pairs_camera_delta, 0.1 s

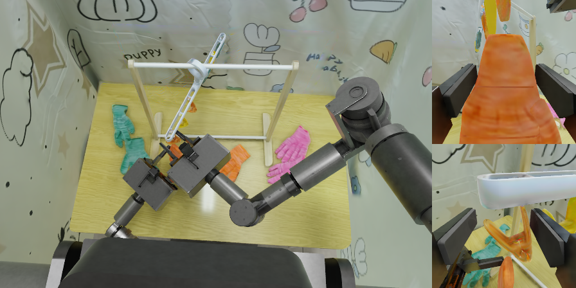R -124 -11 878, -71 -58 40, 69 -67 25, 47. L -128 35 970, 64 -77 -6, 74 63 -25, 52. Camera 1148, 0 -36 -93

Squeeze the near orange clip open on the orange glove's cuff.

R: position x=-2 y=-5 z=+4 rotation rx=-0.3 ry=+0.1 rz=+0.4 grip=-2 | L: position x=+1 y=-1 z=-2 rotation rx=+0.1 ry=+0.0 rz=+0.0 grip=-23
